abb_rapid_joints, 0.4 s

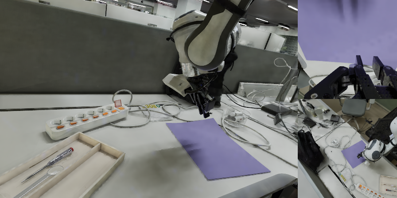R joints 10 19 -20 -133 -37 143 121, 477 -165 126, -11 -47 -88, 99 -16 -4, 25. Camera 75 327 366, 80 -49 -36, -45 -87 18
MoveAbsJ [9.8,18.6,-19.5,-133.1,-37.5,142.6,121.1], vmax, fine, tool0;
g_MoveTo 25.0;

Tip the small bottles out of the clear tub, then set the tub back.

MoveAbsJ [3.2,33.8,-25.9,-115.6,-36.4,137.5,123.6], vmax, fine, tool0;
g_MoveTo 24.4;
